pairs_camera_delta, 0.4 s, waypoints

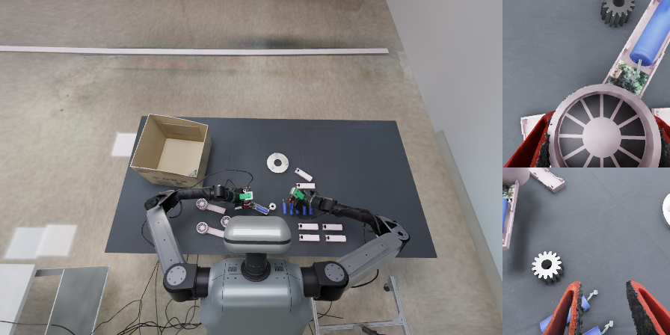R 209 161 1162, -67 -11 73, 50 -80 34, 33. L -27 185 1180, 55 27 79, 8 92 -38, 58. Camera 1246, 2 -39 -92

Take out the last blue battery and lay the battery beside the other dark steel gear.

R: position x=-86 y=+64 z=-35 rotation rx=-1.6 ry=+1.2 rz=-4.7 grip=-1 | L: position x=+0 y=+0 z=+0 rotation rx=+0.0 ry=-0.1 rz=+0.0 grip=-40
